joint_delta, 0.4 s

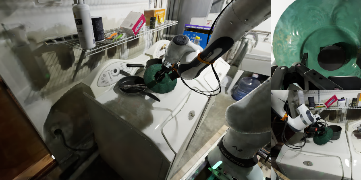R joints -25 -7 12 -147 -49 168 35, 529 -96 93, 44 -27 -86, 6 96 -28, 84. Camera 18 532 547, 64 -49 -59, -60 -80 2

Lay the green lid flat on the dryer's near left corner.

R492523504517479503519460
